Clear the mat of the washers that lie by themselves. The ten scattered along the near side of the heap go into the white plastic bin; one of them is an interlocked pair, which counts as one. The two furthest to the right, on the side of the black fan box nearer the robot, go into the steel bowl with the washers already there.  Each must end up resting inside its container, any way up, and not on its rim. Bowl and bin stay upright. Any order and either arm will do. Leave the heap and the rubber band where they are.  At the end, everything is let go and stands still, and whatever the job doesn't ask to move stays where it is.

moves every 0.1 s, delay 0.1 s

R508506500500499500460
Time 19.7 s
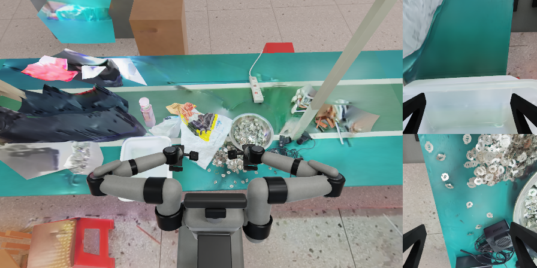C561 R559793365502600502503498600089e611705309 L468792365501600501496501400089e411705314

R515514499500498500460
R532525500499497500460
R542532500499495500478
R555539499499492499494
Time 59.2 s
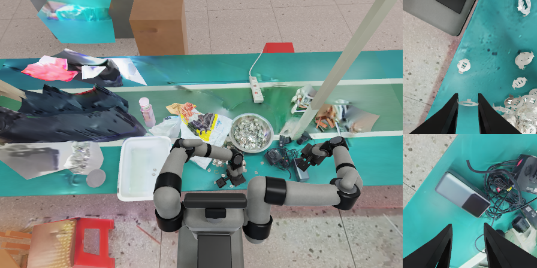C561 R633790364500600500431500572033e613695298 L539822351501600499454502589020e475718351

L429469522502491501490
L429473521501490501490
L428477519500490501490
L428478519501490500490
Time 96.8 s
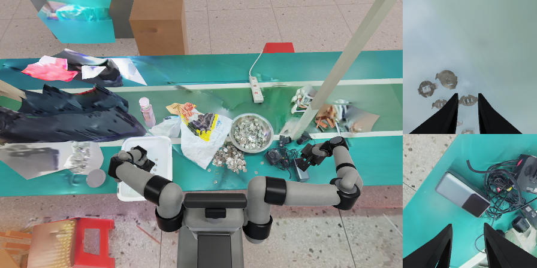C561 R633790364500600500431500572033e613695298 L419833371499600500414499551020e423713330

L502499501
L502499501
L501499501
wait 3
L501490501500499500514
L501481500500498500512
L508467498500494500508
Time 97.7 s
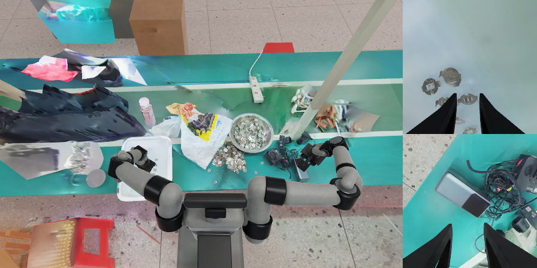C561 R633790364500600500431500572033e613695298 L421831372501600500414500551031e423710328

L512458496500490501500
L528455494500484502500
L540455492500480502500
L551463489500477500500
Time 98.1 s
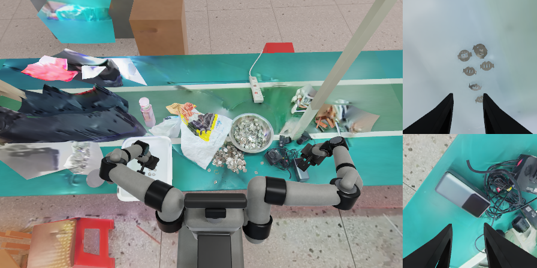C561 R633790364500600500431500572033e613695298 L434814368500600499405501531031e421699323

L554469490501474501500
L557479487499472501500
L560484487500471500500
L560492485499470501500
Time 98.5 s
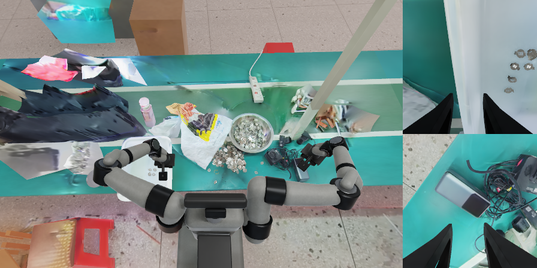C561 R633790364500600500431500572033e613695298 L459804365501600501400501491031e420693319

L560498483498469501500
L562505483498470501500
L566510480498472500500
L566517478497473499500e516541537
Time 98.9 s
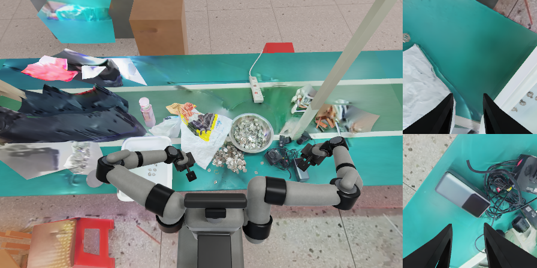C561 R633790364500600500431500572033e613695298 L483804361499600503415501447031e424698325

L566521480497475499500e524553542
L563530478496478499500
L562535476496480499500
L550538482497485499500
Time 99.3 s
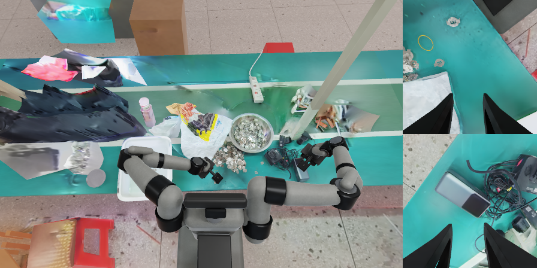C561 R633790364500600500431500572033e613695298 L507814356498600503440501420031e435718339

L540540485498489498500
L522535489498493499500
L511529492498497499500
L504518496
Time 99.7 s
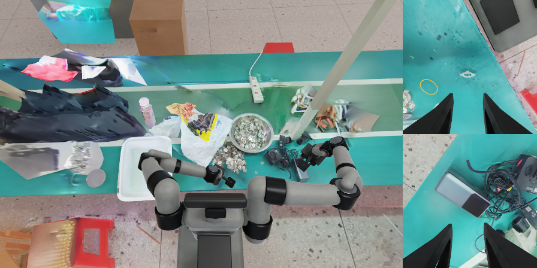C561 R633790364500600500431500572033e613695298 L517828352499600500449500414031e445735343

L501512499
L503505497
L503502497
L502501498
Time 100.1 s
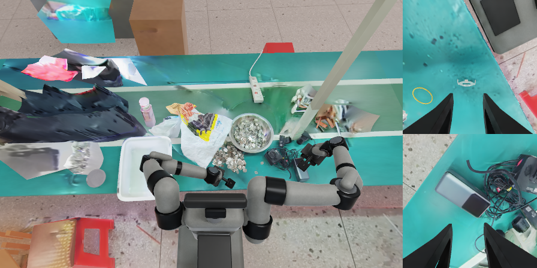C561 R633790364500600500431500572033e613695298 L517831352499600501450500414031e446738342

L501501498
L501501498
L501501498
hold
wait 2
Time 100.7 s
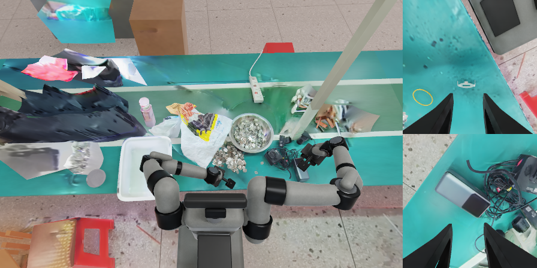C561 R633790364500600500431500572033e613695298 L517831352500600500449500414031e446739342

hold
L501508501
L502516502500501501500
L502516500
L503511499
L502506498
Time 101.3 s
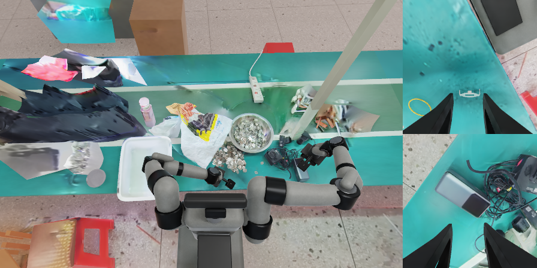C561 R633790364500600500431500572033e613695298 L518836353499600501449500414031e448741342

L500504498
hold
hold
hold
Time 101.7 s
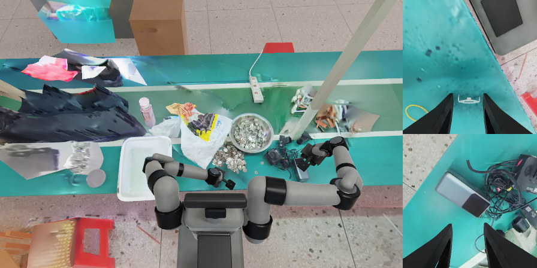C561 R633790364500600500431500572033e613695298 L518837353499600500449500414031e448742342

hold
L500500499500500500469
L500500500500500500469
L500500500500500500481
L500500500500500500481
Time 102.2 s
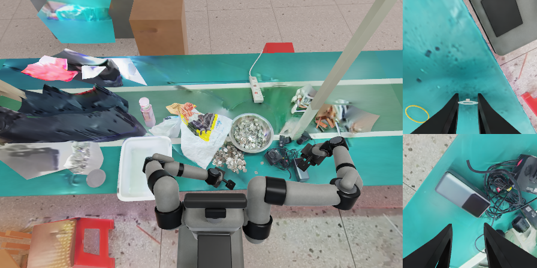C561 R633790364500600500431500572033e613695298 L518837352499600500449500414020e447741342

L500500500500500500481
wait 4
L500490500
L500481500
L490467502
L476460508500500501490
L455458514
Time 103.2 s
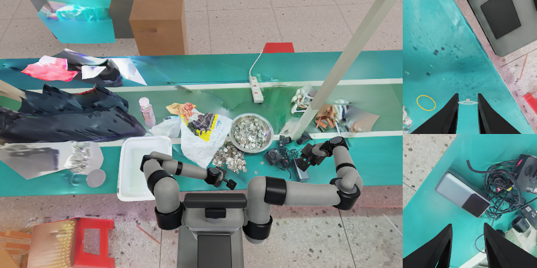C561 R633790364500600500431500572033e613695298 L516827352501600500447501415020e442733341

L443460518500501502490
L434465520
L432469521501500502490
L431474519500501501490
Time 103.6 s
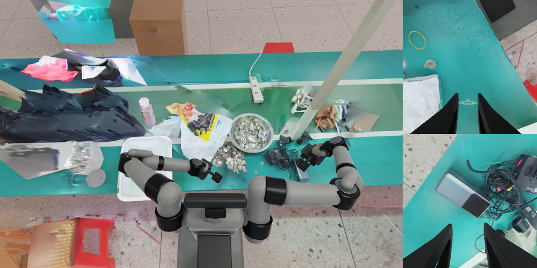C561 R633790364500600500431500572033e613695298 L494813358501600500444501417020e427714333

L430477520500501501490
L428482521501501502490
L427486522501501502490
L428493522501501502490
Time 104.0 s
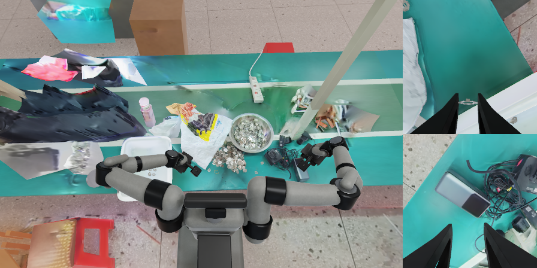C561 R633790364500600500431500572033e613695298 L468807364501600499440500420020e416701319

L429498523501501501490
L431507521501502501490
L434514521501502501490
L440528515500502500490
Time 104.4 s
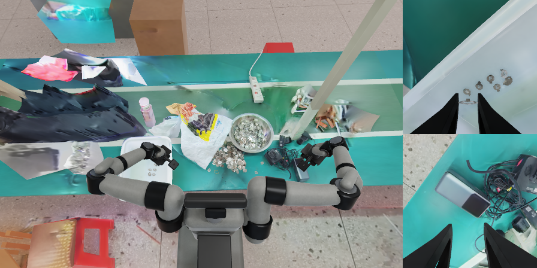C561 R633790364500600500431500572033e613695298 L440808375499600500437500423020e414700314

L446537515
L462542512499501500490
L476543509499502500490
L491537505
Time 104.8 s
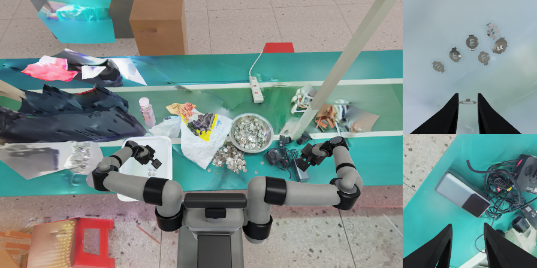C561 R633790364500600500431500572033e613695298 L420824380498600500435499424020e414709319

L499530502
L501518502
L502511503
L501503504
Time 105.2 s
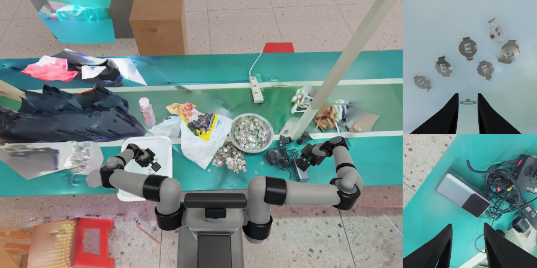C561 R633790364500600500431500572033e613695298 L419833380499600499435499424020e416716323

L500500503
L500498503
L500498503
L500499502
L500499502
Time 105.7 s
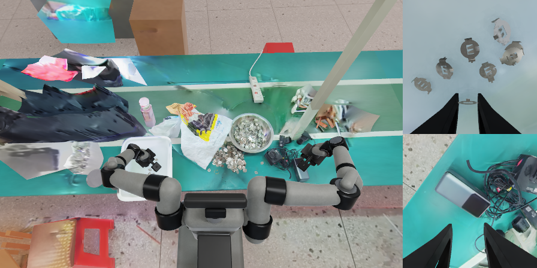C561 R633790364500600500431500572033e613695298 L420833381499600500435499424020e416717324

hold
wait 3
L500490500500500500514
L501480500500500500514
L510466498500500500513
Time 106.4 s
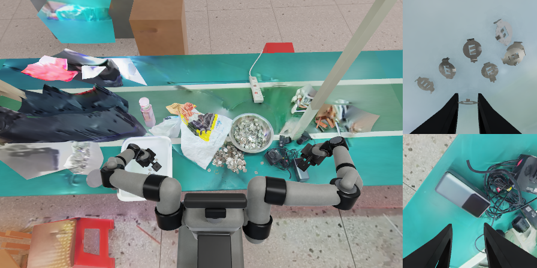C561 R633790364500600500431500572033e613695298 L421831380500600500434500425029e415714322

L517456498
L533452498501499501500
L543452496502499502500
L555461493
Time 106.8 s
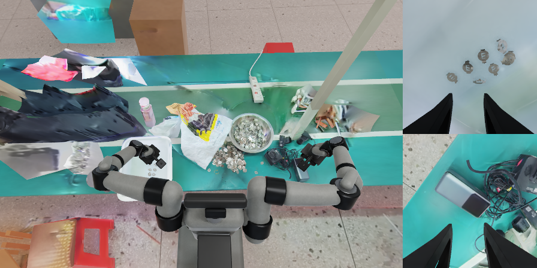C561 R633790364500600500431500572033e613695298 L434813378499600501434500425032e414704317

L559469493501500502500
L563481491501500503500
L568488490
L572497490500500501500
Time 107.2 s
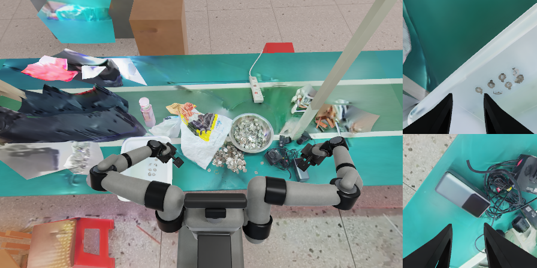C561 R633790364500600500431500572033e613695298 L460804375497600504435500424032e417700319

L570503490
L570513489500501501500
L570519488
L568529484498502501500e534545539
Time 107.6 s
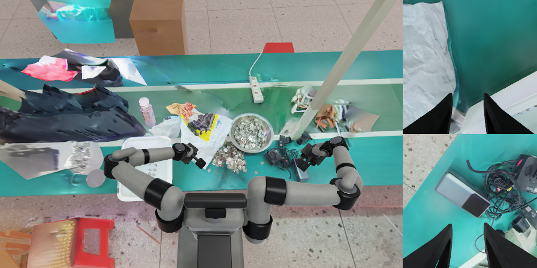C561 R633790364500600500431500572033e613695298 L487807374495600507436502423032e426708332

L566534487499502502500e540550535
L551539491
L541540492
L520535495
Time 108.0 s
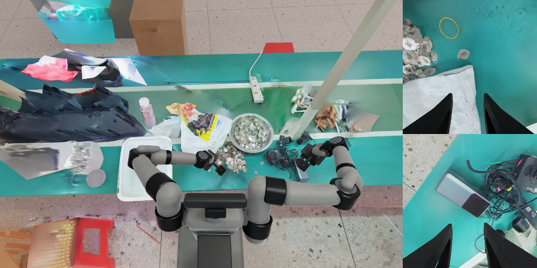C561 R633790364500600500431500572033e613695298 L508821371494600506434501425032e439724342

L508530496
L501520497
L498514497
L501506497
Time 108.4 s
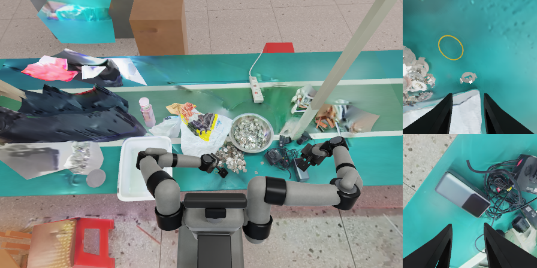C561 R633790364500600500431500572033e613695298 L509830371493600506435500424032e443731344

L501503497
L500502498
L500502498
L500501498
L500501498
hold
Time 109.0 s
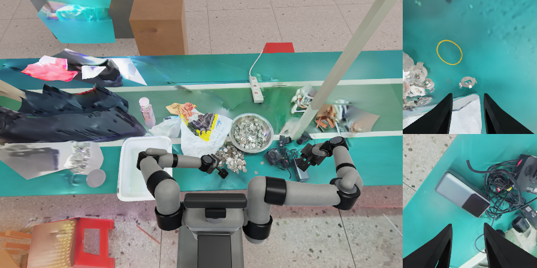C561 R633790364500600500431500572033e613695298 L509831371493600506435500424032e444732344

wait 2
L501508500
L502516500
L501516499
L501512499
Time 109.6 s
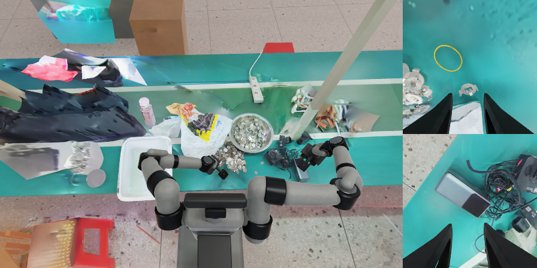C561 R633790364500600500431500572033e613695298 L509836370493600505435499424032e445735343

L500506501
L499504501
L500501501
hold
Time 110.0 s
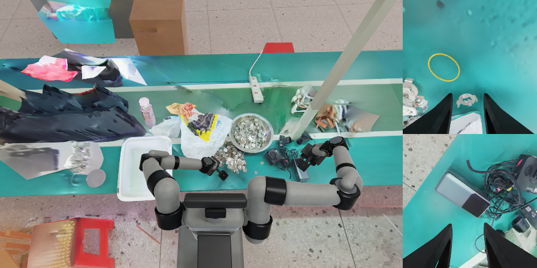C561 R633790364500600500431500572033e613695298 L509837370493600505435499424032e445736343

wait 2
L500500501501499500494
L500500501501499500494
L500500500500500500489
L501500501500500500489
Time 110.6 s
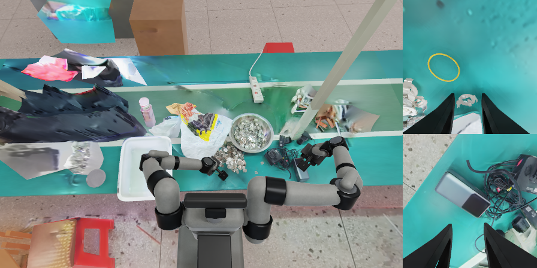C561 R633790364500600500431500572033e613695298 L509837370493600506435499424024e445736343

L500500501501500500489
L500500501500500500489
L500500501500500500494
L500500501500499500494
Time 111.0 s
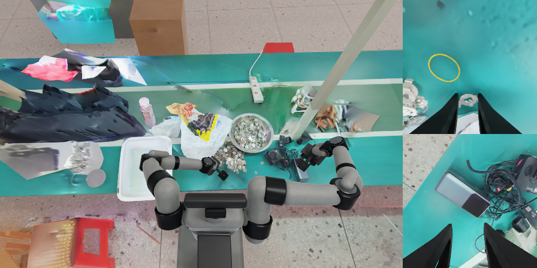C561 R633790364500600500431500572033e613695298 L510837370493600506435500424020e445736343

L500500501500499500494
L500500500500500500504
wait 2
L500490500
L501479500
L492464498
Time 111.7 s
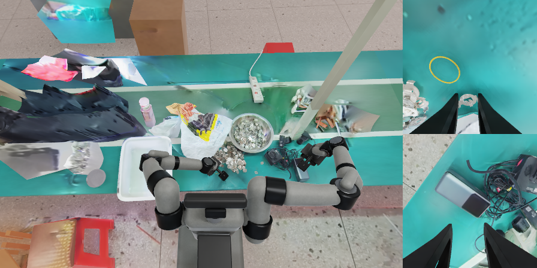C561 R633790364500600500431500572033e613695298 L512835369495600506433501425020e443733343

L478454502500501501500
L455453506500503501500
L440456507499504501500
L428464512499503502500
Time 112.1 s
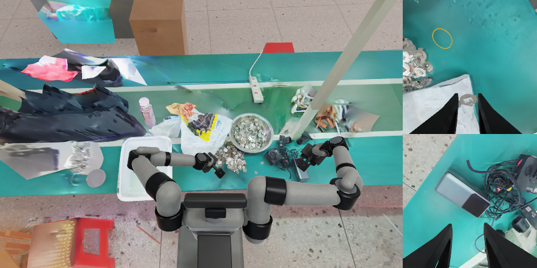C561 R633790364500600500431500572033e613695298 L499817369496600505429501430020e433719338

L426469515500504501500
L426475516500505500500
L427478519500505499500
L424486522500505500500
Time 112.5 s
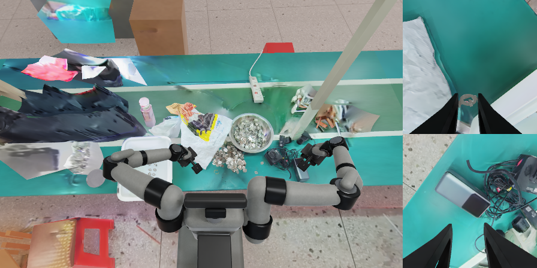C561 R633790364500600500431500572033e613695298 L472808374497600502422499437020e420704325

L424492522500505500500
L427503521499506500500
L429511521499506500500
L435527515498505499500
